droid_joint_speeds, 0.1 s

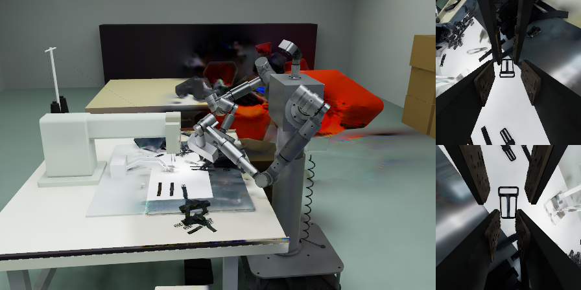R joints 154 -87 -135 -105 36 103 27, 369 -50 89, 47 13 -87, 77 -55 33, 18. L joints 48 115 -75 -88 -46 92 77, 385 -18 106, -15 -65 -74, -77 55 -33, 34. Camera 504 1777 839, -9 -93 -34, -99 10 0

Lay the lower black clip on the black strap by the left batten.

[0.00, 0.00, 0.00, 0.00, 0.00, 0.00, 0.00, 0.81, 0.01, 0.01, 0.02, 0.02, 0.01, -0.03, 0.00, 0.56]
